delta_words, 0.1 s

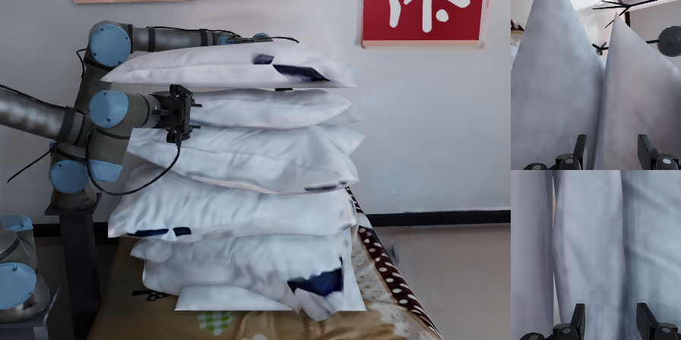R -147 372 1369, 52 28 80, -7 95 -29, 48. L 99 385 1631, 27 37 -89, 1 -92 -38, 48. Camera 950, 0 35 94, 100 0 0

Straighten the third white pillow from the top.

R left 5 down 1 near 16 open 4 L left 6 down 7 away 15 tipleft 1 open 5
